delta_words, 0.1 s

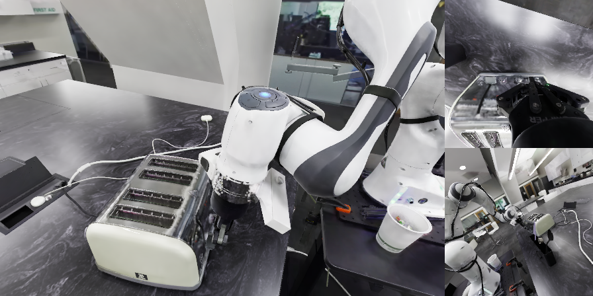R 7 445 290, -16 99 2, -17 -1 -98, 0. Camera 550, 2 56 83, 100 -4 0

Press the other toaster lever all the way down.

R left 11 down 19 near 4 tipaway 1 cw 1 tipleft 1
